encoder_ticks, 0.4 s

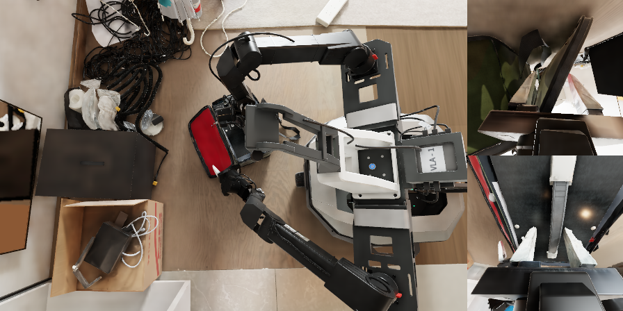R joints 20 125 -59 -22 -17 77, 303 -213 161, 5 -5 -100, -91 -42 -2, 49. L joints -32 173 -118 -52 -5 -127, 385 -54 76, 55 -62 -56, 83 46 31, 60. Camera 328 113 1193, 0 -18 -98, -100 -1 0
2272,3472,1374,1796,1859,2929,49,1683,4018,703,1458,1992,604,60

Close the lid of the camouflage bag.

2272,3474,1372,1812,1858,2935,50,1683,4018,703,1458,1992,604,60
